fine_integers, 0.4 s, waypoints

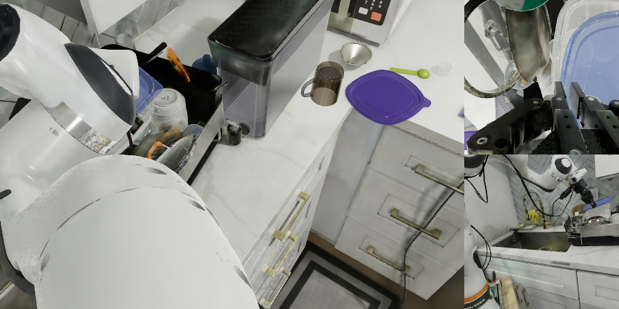R 698 17 223, 41 -31 -86, 83 53 20, 13. Camera 159 1 765, 58 -19 -79, -31 -95 0
69766,1720,22340,13143,22496,-860,1251

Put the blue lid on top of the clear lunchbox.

69368,2573,19611,13289,22612,-543,10
